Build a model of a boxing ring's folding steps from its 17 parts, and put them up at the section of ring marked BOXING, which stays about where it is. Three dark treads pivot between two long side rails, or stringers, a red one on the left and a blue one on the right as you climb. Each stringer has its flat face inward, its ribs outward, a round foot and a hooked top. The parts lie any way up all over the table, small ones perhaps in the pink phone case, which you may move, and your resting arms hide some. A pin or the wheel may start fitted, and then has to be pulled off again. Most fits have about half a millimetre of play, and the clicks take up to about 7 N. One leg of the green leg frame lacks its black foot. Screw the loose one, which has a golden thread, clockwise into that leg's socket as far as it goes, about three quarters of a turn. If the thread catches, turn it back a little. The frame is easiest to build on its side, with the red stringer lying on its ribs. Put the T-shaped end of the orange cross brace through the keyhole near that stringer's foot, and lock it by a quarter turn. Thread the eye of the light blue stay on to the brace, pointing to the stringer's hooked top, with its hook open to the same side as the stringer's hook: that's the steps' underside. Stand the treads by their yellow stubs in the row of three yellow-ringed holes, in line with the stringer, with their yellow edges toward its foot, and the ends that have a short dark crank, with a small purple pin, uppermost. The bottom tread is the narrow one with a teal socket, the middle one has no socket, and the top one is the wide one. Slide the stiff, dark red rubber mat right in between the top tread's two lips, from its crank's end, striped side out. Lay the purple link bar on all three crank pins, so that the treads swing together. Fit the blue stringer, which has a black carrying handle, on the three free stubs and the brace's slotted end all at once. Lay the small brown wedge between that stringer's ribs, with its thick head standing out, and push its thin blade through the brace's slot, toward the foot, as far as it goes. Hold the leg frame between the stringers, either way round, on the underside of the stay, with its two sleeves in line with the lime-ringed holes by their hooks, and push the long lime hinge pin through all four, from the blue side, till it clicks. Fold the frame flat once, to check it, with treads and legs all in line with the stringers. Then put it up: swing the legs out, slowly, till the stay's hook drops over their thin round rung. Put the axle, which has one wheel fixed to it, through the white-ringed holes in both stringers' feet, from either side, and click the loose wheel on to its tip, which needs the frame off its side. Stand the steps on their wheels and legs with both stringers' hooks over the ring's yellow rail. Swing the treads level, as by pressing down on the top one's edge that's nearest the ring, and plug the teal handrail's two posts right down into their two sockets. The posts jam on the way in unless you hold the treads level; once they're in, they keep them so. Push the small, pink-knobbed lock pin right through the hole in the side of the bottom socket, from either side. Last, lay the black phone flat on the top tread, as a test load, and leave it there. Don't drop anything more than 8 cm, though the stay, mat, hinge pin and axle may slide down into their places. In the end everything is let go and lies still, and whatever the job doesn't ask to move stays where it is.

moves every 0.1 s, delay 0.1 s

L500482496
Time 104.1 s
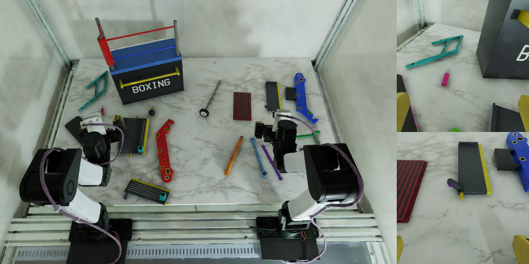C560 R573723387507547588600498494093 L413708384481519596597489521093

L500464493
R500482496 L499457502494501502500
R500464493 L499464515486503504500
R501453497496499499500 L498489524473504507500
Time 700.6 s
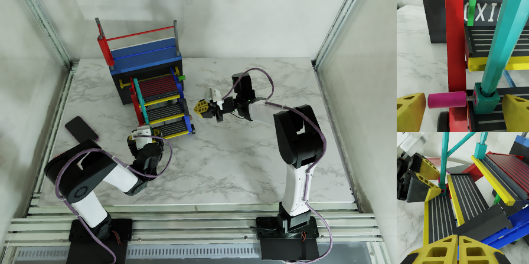C560 R496700386403522497493481598000 L452716374482525595598497519064

L500500499500500500492
L500500499500500500492
L501500499500500500492
L500500499500500500492
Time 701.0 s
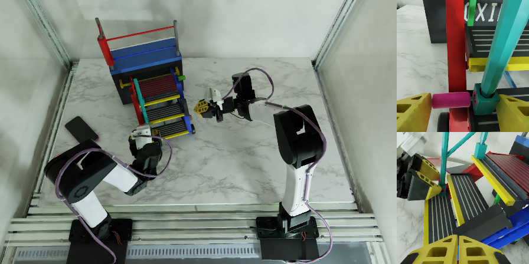C560 R496700386403522497493481598000 L452716374482526595598497519053

L499500499500500501492
L498500499500499501492
L498501499500499501495
L498501499500499500495
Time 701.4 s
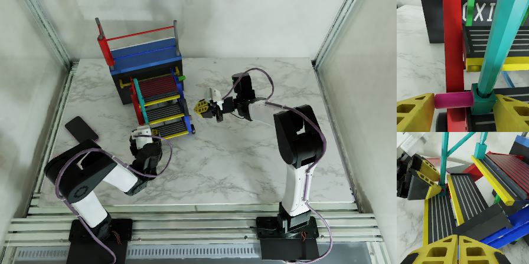C560 R496700386403522497493481598000 L452716374483526595598497519049

L498501499500499500506
L498500499
L498500499
L498501499
L498501499
L498501499
L498500499
L498501499
L498501499
L498501499
L498500499
L498500499
L498500499
L492505496498496502521
L486509494496493504521
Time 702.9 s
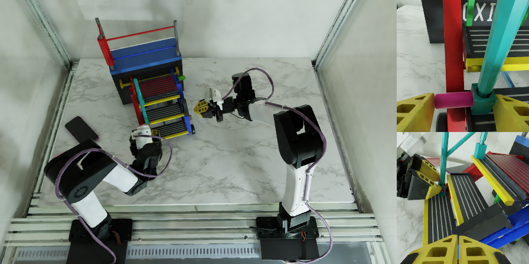C560 R496700386403522497493481598000 L451716374482526595598497519053

L487511486494493505512
L491510480494495505500
L500506473493500501523
L508503469493505496523
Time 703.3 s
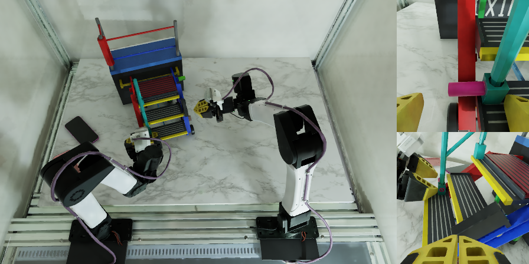C560 R496700386403522497493481598000 L449717370477528593597500524074

L501507470487510492512
L491515471481512491500
L470520485474505492500
L460520499470500493500
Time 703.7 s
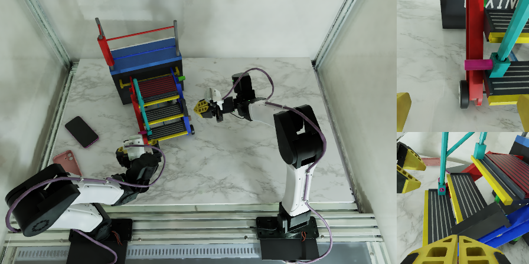C560 R496700386403522497493481598000 L446715362483535592598494520091

L455520508465495493500
L461514512462495492500
L463506516462494488500
L460503516462492486500
